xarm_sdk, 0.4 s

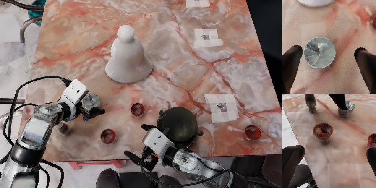R 217 -3 427, 50 75 -43, 83 -56 -1, 75. L 347 141 404, 49 -44 -75, -67 -75 1, 73. Camera 76 -11 1059, 41 -1 -91, -3 -100 0
right.set_servo_cartesian([217.1, -2.8, 427.4, -178.6, -64.6, 54.7])
right.set_gripper_position(841)
left.set_servo_cartesian([346.7, 140.5, 404.1, 179.3, -41.2, -41.3])
left.set_gripper_position(818)

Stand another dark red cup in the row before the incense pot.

right.set_servo_cartesian([215.3, -29.2, 437.1, -178.2, -66.1, 53.3])
right.set_gripper_position(846)
left.set_servo_cartesian([343.8, 127.8, 403.5, 178.8, -40.8, -44.8])
left.set_gripper_position(848)
